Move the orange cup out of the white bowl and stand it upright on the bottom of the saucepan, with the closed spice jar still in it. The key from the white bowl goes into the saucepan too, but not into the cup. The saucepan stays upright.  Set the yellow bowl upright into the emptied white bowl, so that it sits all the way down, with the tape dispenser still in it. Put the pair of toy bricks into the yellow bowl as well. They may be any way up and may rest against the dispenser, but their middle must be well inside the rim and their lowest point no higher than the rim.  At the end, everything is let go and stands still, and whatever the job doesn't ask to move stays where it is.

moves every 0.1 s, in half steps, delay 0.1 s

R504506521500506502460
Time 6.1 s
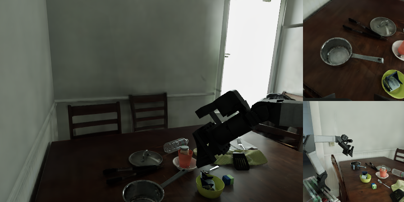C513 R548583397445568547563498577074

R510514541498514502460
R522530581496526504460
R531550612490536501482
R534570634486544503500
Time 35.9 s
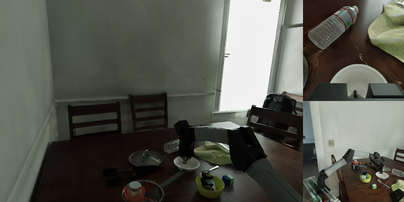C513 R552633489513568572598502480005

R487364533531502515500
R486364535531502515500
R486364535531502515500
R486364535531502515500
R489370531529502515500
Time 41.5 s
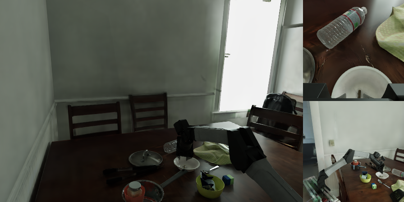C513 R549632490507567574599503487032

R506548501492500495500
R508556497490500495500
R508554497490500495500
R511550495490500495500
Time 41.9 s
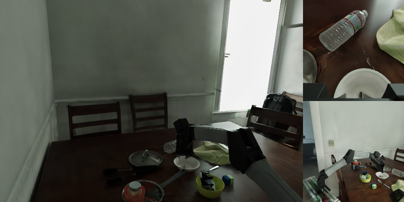C513 R549631491507567574599504487032

R509544495492500495500
R508542497492500497500
R509542495492500495500
R508540497494500497500
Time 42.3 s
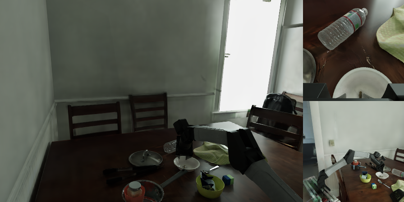C513 R549633491507567573599503487032

R508528497
R506514499
R506512497
R505512494
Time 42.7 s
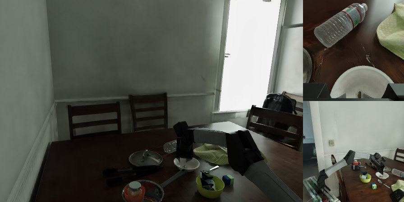C513 R550636491508568573599502487032

R503510494
hold
R498492502
R498492502
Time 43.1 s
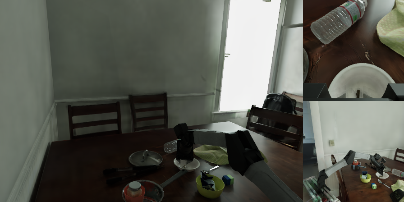C513 R550638490508570571599501487032

R498492502
R498492502
R498492502
R498492502
R498492502
R498492502
R498492502
R500504500500500498500
R502516498498500498500
R504524496496500498500
R505534494494500497500
R505540494494500495500
R507548493492500495500
R507546493492500495500
R507540495494500497500
R505532494494500497495
R505528494496500498495
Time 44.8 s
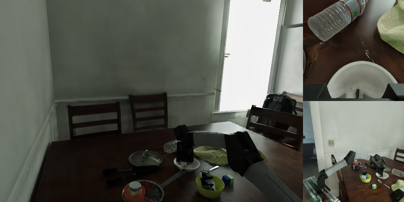C513 R551640490509570571599500487030

R505528494494500497495
R505530494494500497495
R505528494494500497495
R504520496496500498495
